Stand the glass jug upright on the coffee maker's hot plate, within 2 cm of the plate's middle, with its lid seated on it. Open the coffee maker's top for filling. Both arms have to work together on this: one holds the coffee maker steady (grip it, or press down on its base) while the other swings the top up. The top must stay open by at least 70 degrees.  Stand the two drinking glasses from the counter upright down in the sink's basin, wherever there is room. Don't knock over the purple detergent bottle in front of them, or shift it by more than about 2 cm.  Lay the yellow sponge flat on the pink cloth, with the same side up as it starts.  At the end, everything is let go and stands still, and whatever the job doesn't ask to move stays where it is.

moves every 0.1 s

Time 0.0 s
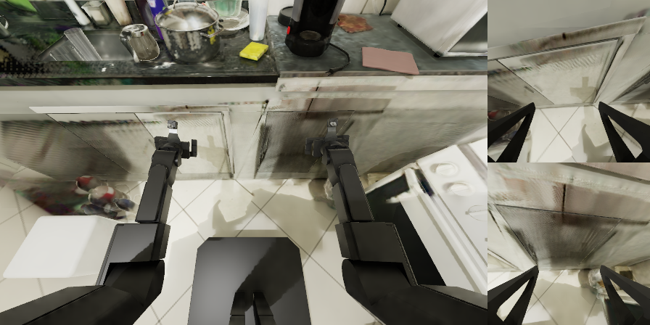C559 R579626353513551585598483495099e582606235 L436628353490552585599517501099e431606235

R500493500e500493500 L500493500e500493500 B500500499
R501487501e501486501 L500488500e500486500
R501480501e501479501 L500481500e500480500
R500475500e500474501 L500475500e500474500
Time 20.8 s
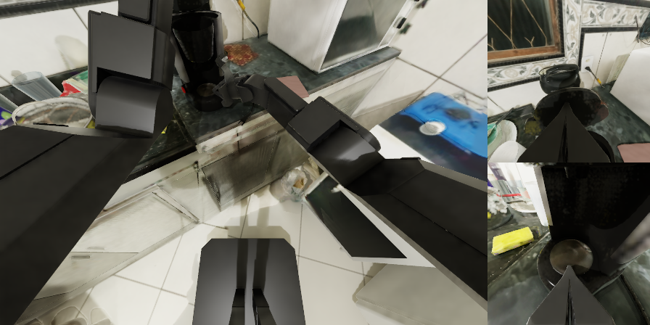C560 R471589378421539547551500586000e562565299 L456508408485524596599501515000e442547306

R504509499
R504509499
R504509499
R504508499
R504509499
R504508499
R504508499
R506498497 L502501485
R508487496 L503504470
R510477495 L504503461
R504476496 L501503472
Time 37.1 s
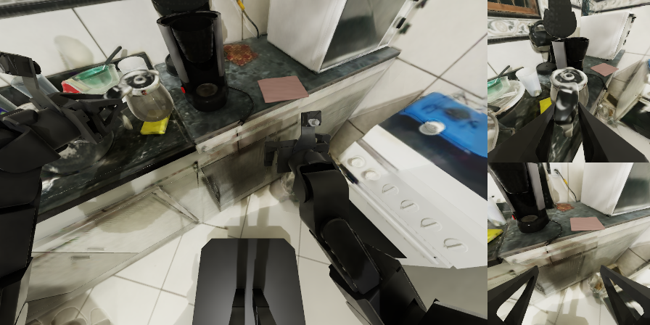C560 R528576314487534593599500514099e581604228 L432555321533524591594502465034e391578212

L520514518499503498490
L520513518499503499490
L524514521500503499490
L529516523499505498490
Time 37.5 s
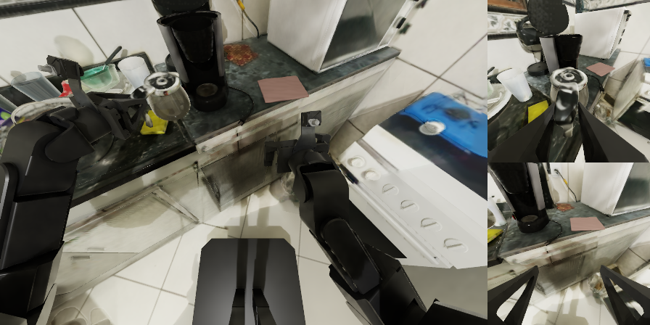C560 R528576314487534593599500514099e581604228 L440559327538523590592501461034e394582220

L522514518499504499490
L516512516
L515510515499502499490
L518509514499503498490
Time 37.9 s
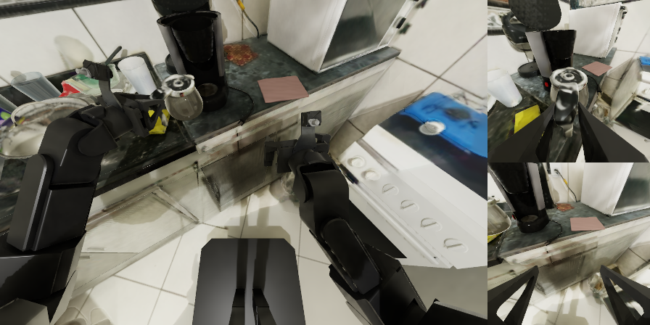C560 R528576314487534593599500514099e581604228 L447563332541524588590501457034e397585226

L514508513
L511507511500501500490
L510505509
L508505509500502500490
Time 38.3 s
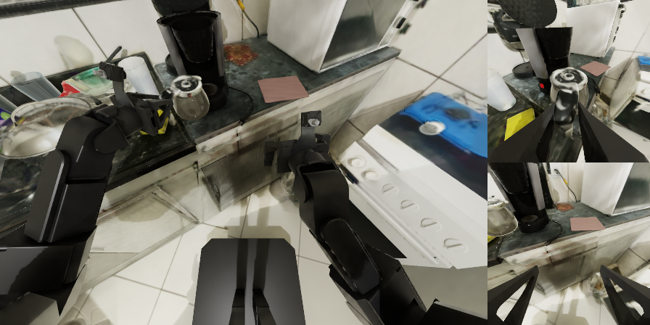C560 R528576314487534593599500514099e581604228 L450565334543524587590501456034e399586229

L509504509
L508504509
L509504508
L507503507
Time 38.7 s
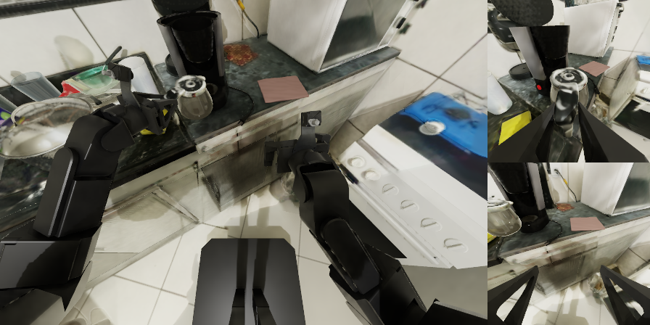C560 R528576314487534593599500514099e581604228 L453566336544524587589501454034e400587230

L505502505
L503501505
L503501504
L503501504
L503501504
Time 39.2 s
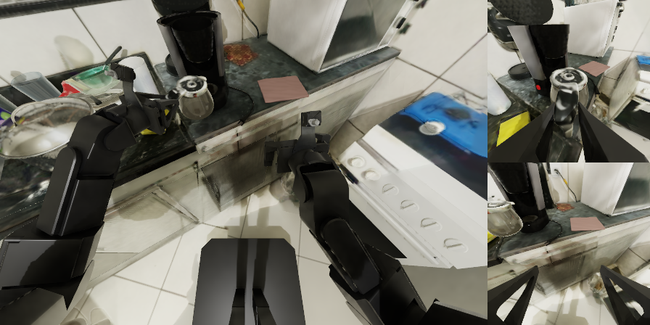C560 R528576314487534593599500514099e581604228 L453566336544524587589501454034e401587231

L502501503
L501500502
hold
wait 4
L502499514
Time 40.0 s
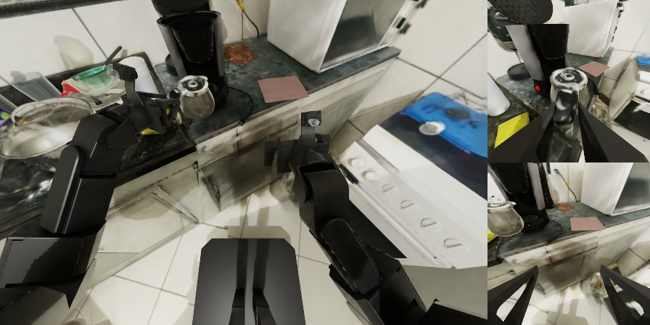C560 R528576314487534593599500514099e581604228 L454567338544524587589501454034e401588233

L503499528
L503498536
L502500535
L502502534
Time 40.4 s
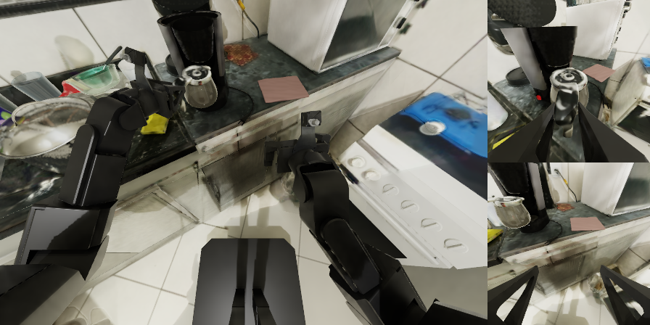C560 R528576314487534593599500514099e581604228 L455566351544523587589501454034e404587244

L502502531
L500502520
L500503516
L501503515
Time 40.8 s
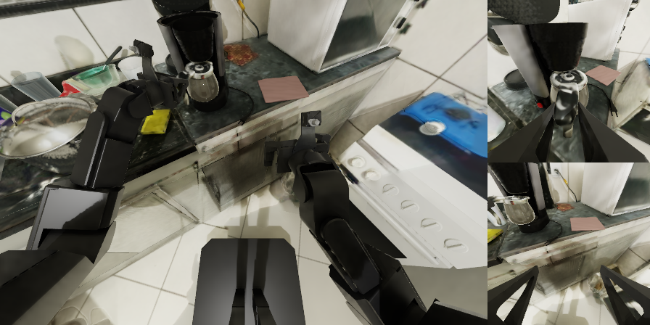C560 R528576314487534593599500514099e581604228 L455566359544524587589501455034e406586251

L501500513499499499490
L500501510
L501502509
L501500508
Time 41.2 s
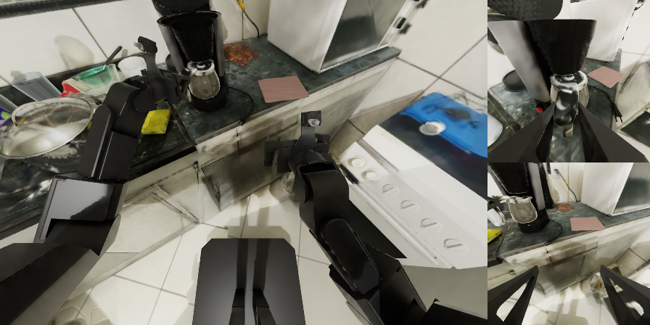C560 R528576314487534593599500514099e581604228 L456567363543524587590500456034e407585255

L500500507
L500503506
L500502506
L499504504
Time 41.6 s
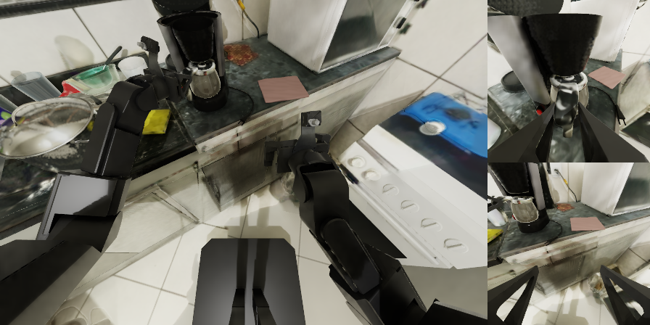C560 R528576314487534593599500514099e581604228 L456568365543524587589500455034e408585256

L499506502
L499504501
L499504500
L498503500
L498503500
L498503500
L498504500
L499504500
L499504500
L499503500
L499503500
L499502500
L499502500
L499502500
L499502500
L499502500
L499502500
L499502500
L499502500
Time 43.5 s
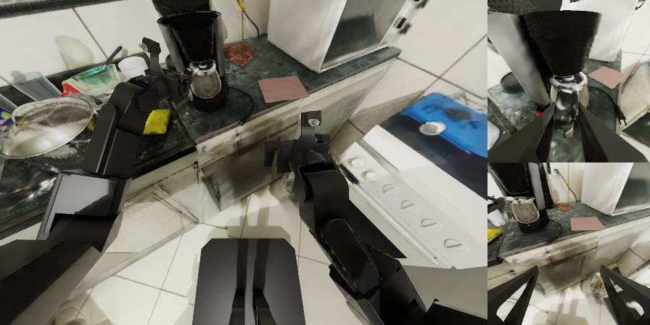C560 R528576314487534593599500514099e581604228 L457568366544523587589500455034e408585256

hold
hold
hold
L499501501500500500533
L499501501500500500533
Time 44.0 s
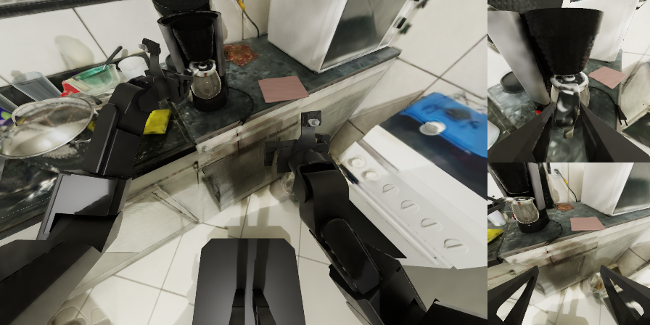C560 R528576314487534593599500514099e581604228 L456569366543524587590500455049e408585256

L500500500500500501527
L504494497501501501507
L504493497
L503493498
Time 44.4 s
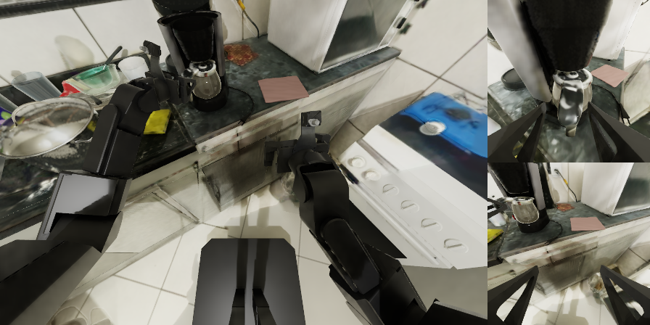C560 R528576314487534593599500514099e581604228 L455570366542525587590500456065e408585256

L503494499
L495489487
L489483476
L482480469
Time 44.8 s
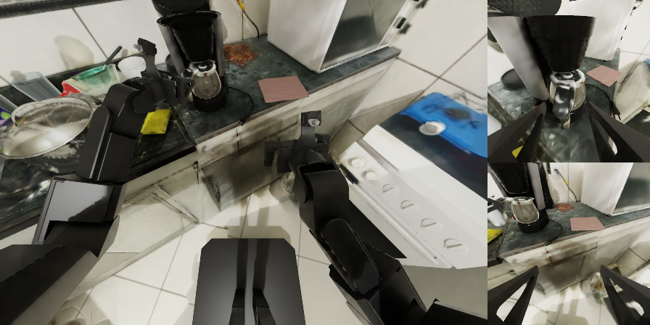C560 R528576314487534593599500514099e581604228 L455567360544525586589499455065e406585253

L483485479
L488481482494498504509
L490477480486496506509
L492466486489496508514
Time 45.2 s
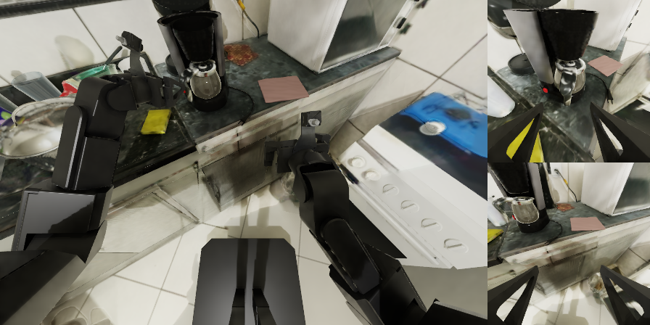C560 R528576314487534593599500514099e581604228 L449564352538542583591497460075e402583251

L497463494490497508510
L500472500488495506513
L503479502487494506508
L501481505488491505509
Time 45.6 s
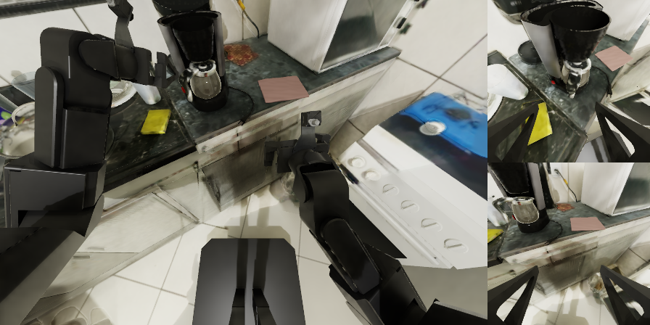C560 R528576314487534593599500514099e581604228 L447555351525561575595498470090e401574263

L503480507489489503505e496467535
L503483509490488501506e487456533
L495486509489487505500
L489488509489485504500
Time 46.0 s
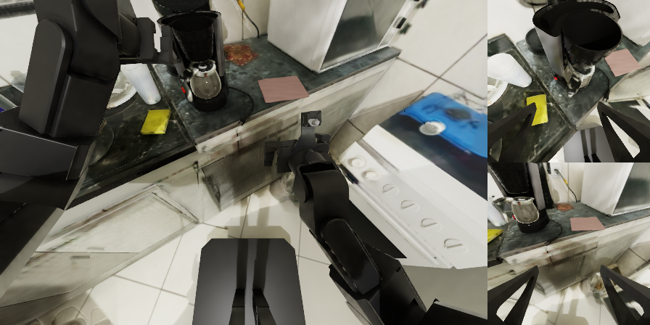C560 R528576314487534593599500514099e581604228 L449549353512572568599493489096e397557276

L487489510489484505500
L487490511490483505500
L487490511491483505500
L486490511492482503500
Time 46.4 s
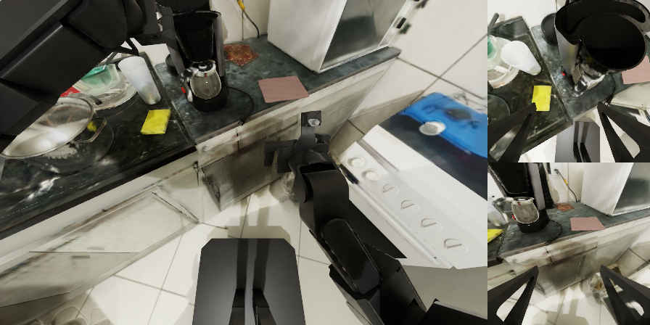C560 R528576314487534593599500514099e581604228 L447545356497582558599495512096e394527285

L484490512492482503500
L485489512492482503500
L488488513493481502500
L494491510496489502500
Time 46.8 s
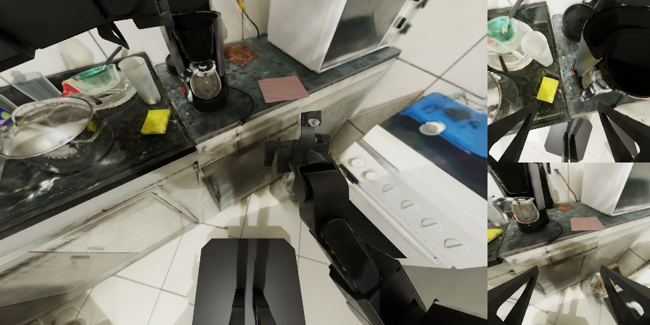C560 R528576314487534593599500514099e581604228 L443542359484587547594499535096e399508290

L495495506499496502500
L495500502
L495500502
L495500502
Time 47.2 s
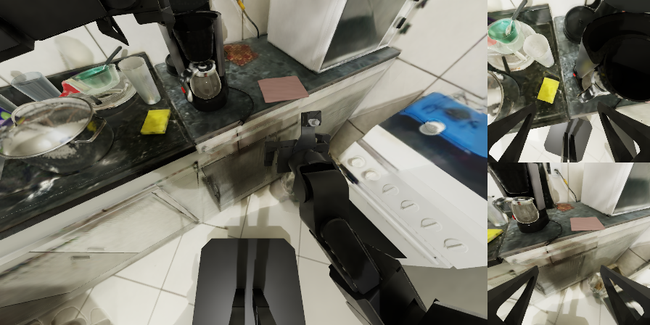C560 R528576314487534593599500514099e581604228 L443541360482587546593499537096e400506291

L495500501
L496500501
L498499501
hold
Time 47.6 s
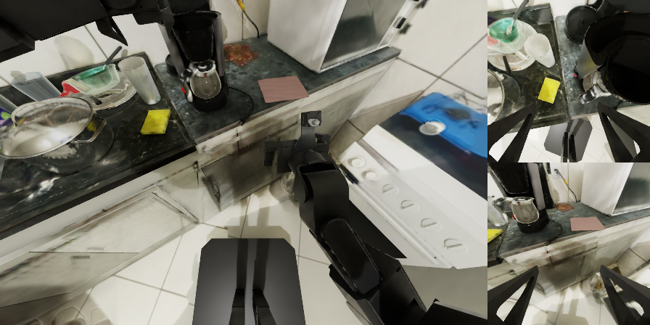C560 R528576314487534593599500514099e581604228 L442542360482587545593500537096e400506291

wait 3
B504504503
B506509505
B508513508
B510517509
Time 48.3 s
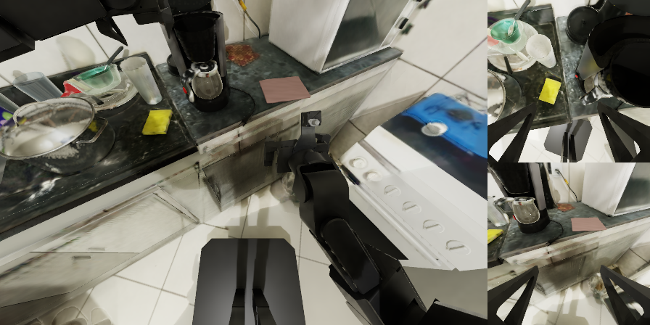C560 R527576316486534593599500515099e581604230 L441541362482587545593500538096e400505293

B510518510
B510519510
B510519510
B510518510
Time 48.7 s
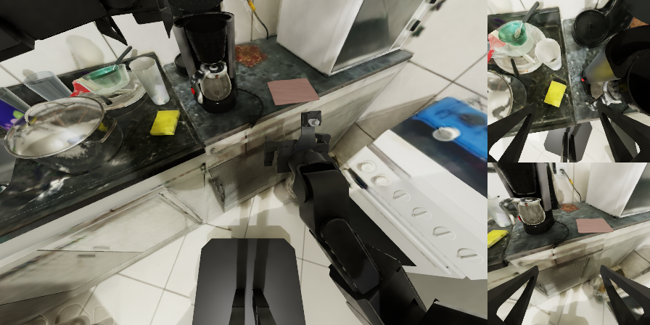C560 R526578316487534593599500514099e579606230 L441543363482587546593500537096e398507295

B510518510
B510518510
B509518510
B509519510
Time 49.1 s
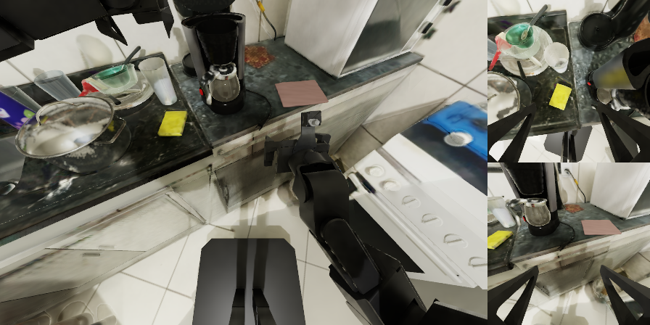C559 R525581315486534593599500515099e578609229 L439546362482587545593500538096e397510293

B509519510
B510519510
B510519510
B510519510
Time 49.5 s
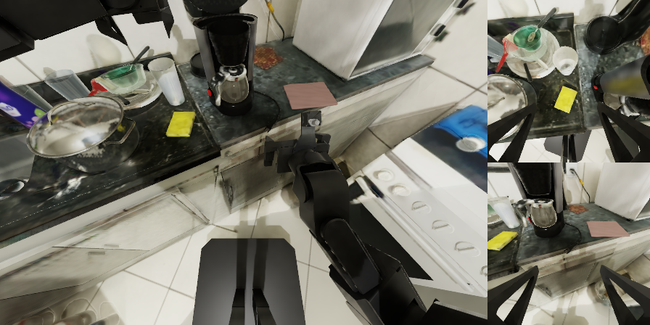C560 R525580314487534593599500514099e578608228 L440546361482587546593500537096e398509292

B510519510
B510518510
B510518510
B510518510
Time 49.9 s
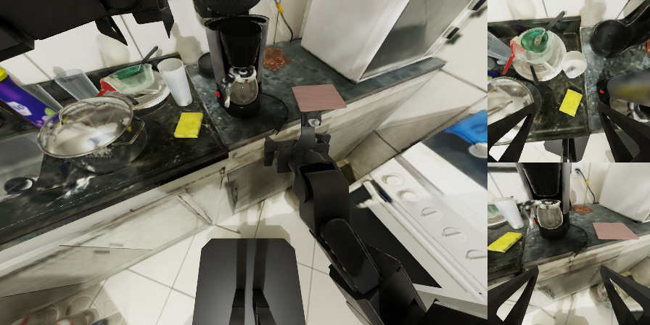C559 R526582318488534593599500513099e578610232 L440547366482587546593500536096e398511298

B510518510
B510519510
B510519510
B510519510
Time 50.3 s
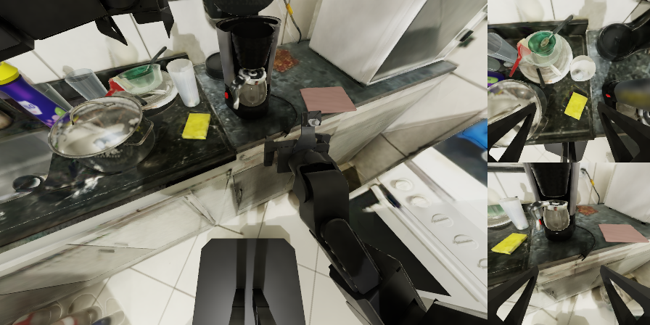C560 R526579317487534593599500514099e579607231 L441544363482587546593500537096e399508295

B510519510
B510518510
B510518510
B510518510
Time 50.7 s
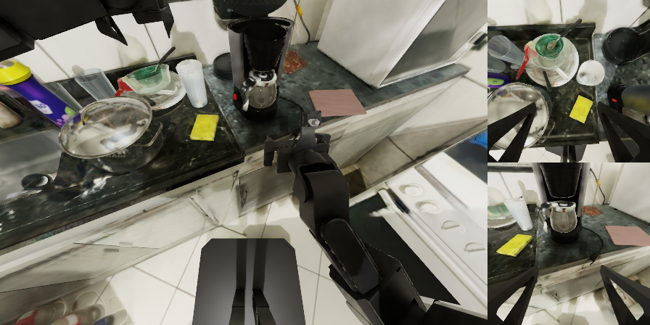C559 R528579317487534593599500514099e581607230 L443544364482587546593500537096e400508295

B510518510
B510519510
B510519510
B510519510
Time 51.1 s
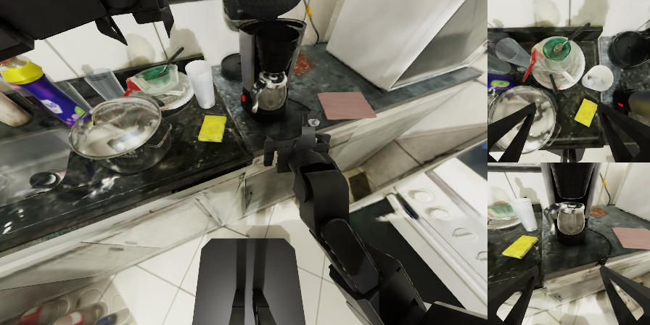C560 R529576316487534593599500514099e582604229 L443541362482587546593500537096e401505293

B510519510
B510518510
B510518510
B510518510
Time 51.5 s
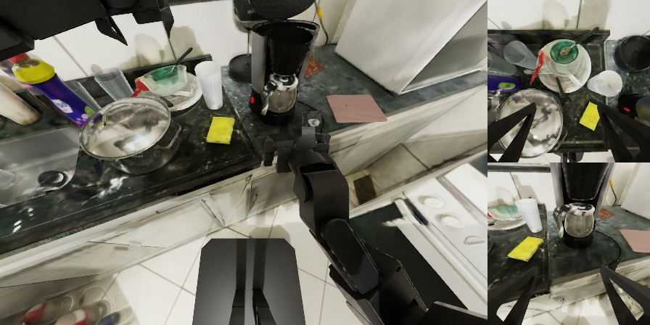C559 R526580315489534593599500512099e577608228 L441545363483587546593500536096e398509295

B510518510
B510518510
B510519510
B510519510
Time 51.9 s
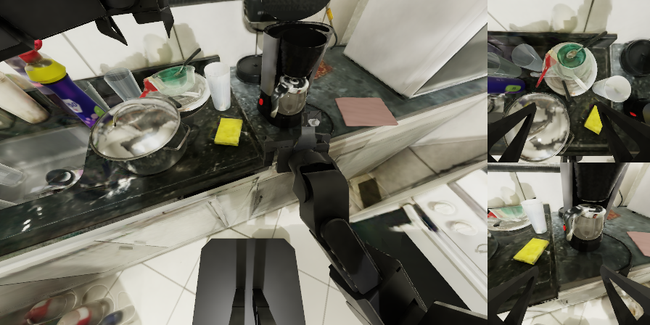C560 R525577313487534593599500514099e578605227 L439542359482587545593500537096e398506290

B510519510
B510518510
B510518510
B510518510
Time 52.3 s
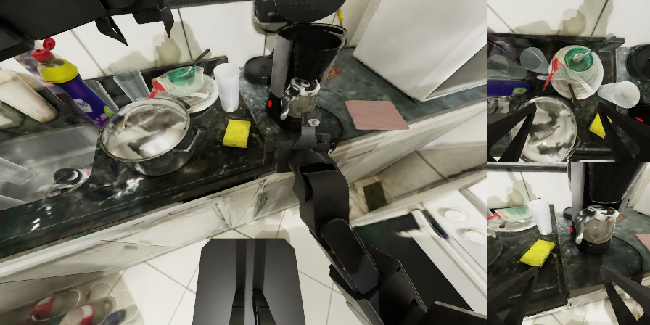C560 R525578316486534593599500515099e578606230 L438543362481587545592500538096e397507293

B510518510
B510518510
B510519510
B510519510
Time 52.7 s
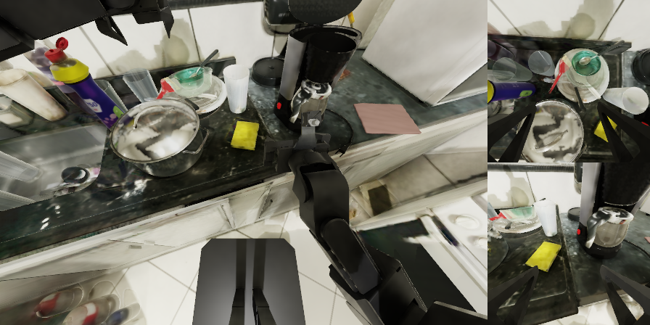C559 R524578319486534593599500515099e578606233 L438543365482587545593500538096e397507296

B510519510
B510518510
B510518510
B510518510
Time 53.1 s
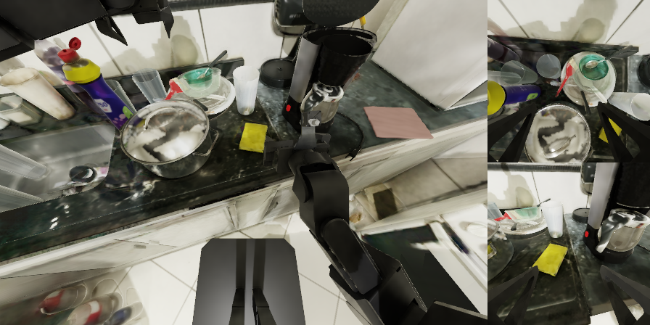C559 R523579316487534593599500514099e576607230 L437544362482587545593500537096e395508293

B510518510
B510518510
B510518510
B510518510
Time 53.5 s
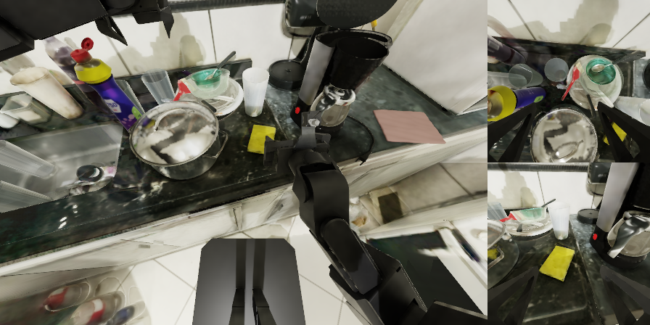C560 R523580319488534593599500512099e575608232 L438545367483587546593500536096e395509299

B508514507
B505510504
B503506502
hold
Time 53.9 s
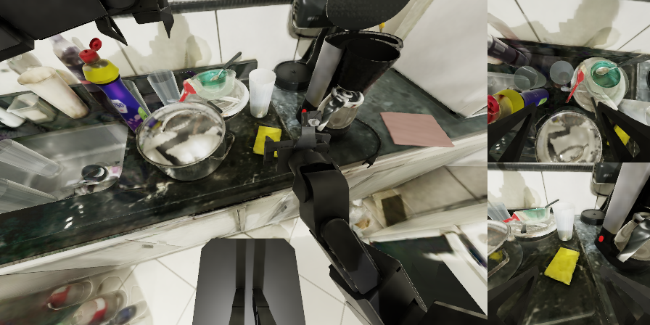C560 R526580318487534593599500514099e578608231 L441545364482587546593500537096e398510296

hold
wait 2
R498506510497504500500 L495512507501499501500
R496512520493507500500 L489524514503499501500
R493514525492507500500 L488534514501498500500
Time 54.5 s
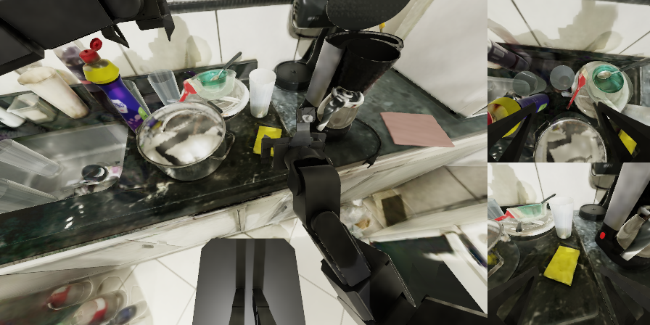C560 R525583321492540591600501509099e574609234 L438550368480585548593501537096e398513296

R494514527493508499500 L487535513501497500500e499520501
R495517525492508499500 L486528516503497500500e500515501
R493517524492507500500 L486524514503498502500
R497510516495505500500 L490522507
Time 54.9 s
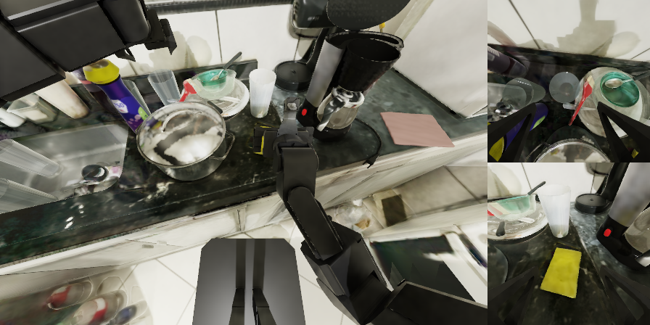C560 R523588329500548588600501499099e565610241 L434560373478583551592501539096e398520296

R498509513495504500500 L494519505499498499500
R498508512495504500500 L495512508502498499500
R497507514496504500500 L495514508
R497506512497504500500 L498517505
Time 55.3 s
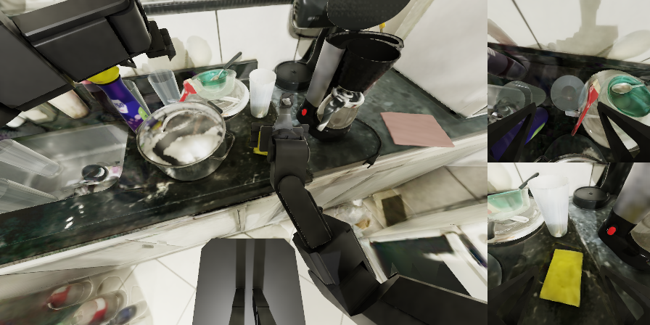C560 R523591333504553585600501495099e561609244 L430565376476582552591501540096e398525296

R498506509497503499500e498497513 L500512505500499500500
R498505508497502500500e501496513 L502508505
R497502509 L503509504
R498505507498501498500 L501510504
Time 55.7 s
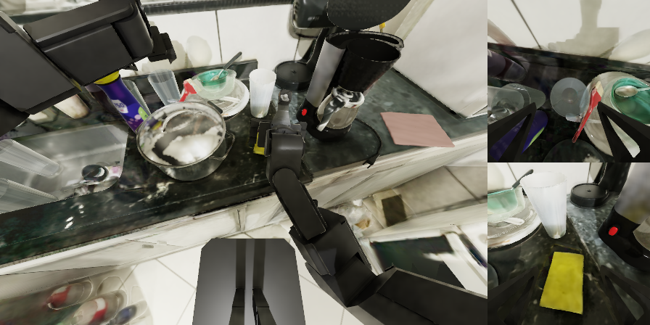C560 R523592336507555583600501491099e560609248 L429568378475581553591501541096e398527296

R498507506497502499500 L501510504501500499500
R498504506 L502509503
R497502504 L504507500
R498501502e501498506 L504503500
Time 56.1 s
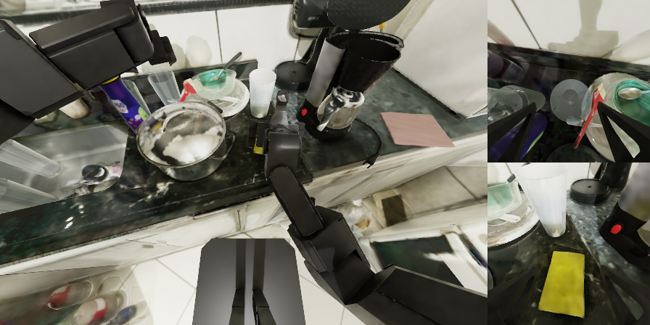C560 R522593337508557582599501490099e559608249 L428570379475581553591501541096e398529296

R498500502e501498505 L504502501
R498499503 L505502501
R499501502 L505502501
L504502500
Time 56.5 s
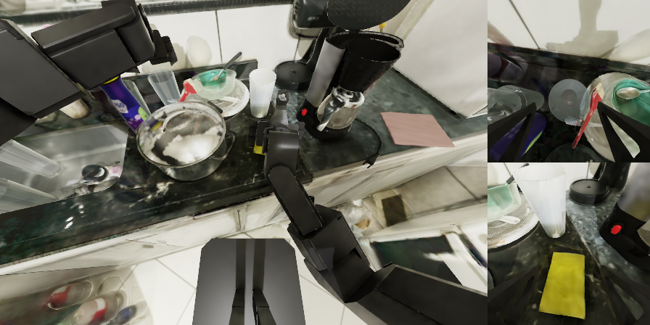C560 R522593337508557582599501489099e559608249 L429570379476581554591500541096e399529296

L502502500
hold
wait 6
R498512501500501499500 L498512503499500500500
R496525502499502499500 L497524506498500500500
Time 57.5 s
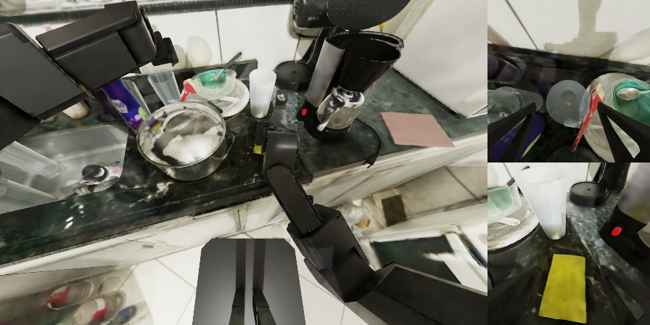C560 R522594339510555583599500488099e559608249 L429572380476581554592500540096e399531296

R495533500497501500500 L497531505497499499500
R495535497496500500500 L497528505
R496529496e505501495 L497519505
R496524497e507500498 L497517504
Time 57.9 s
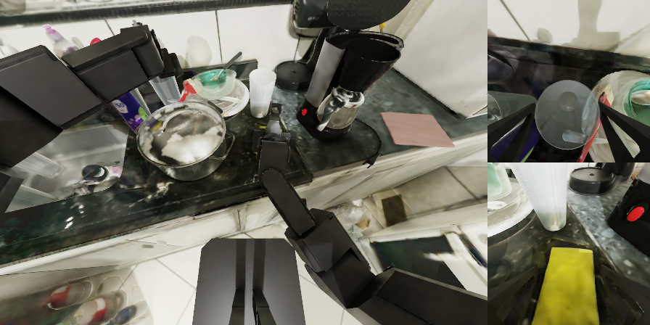C560 R520605339510557582599501488099e559609248 L428582382476582553591501541096e401537297

R498513498499500499467 L498510501499499500474
R503508498499501500467 L499504499499499500474
R501503498500500500480 L500499500500500500485
R501502498500500500493 L500498500500500500487
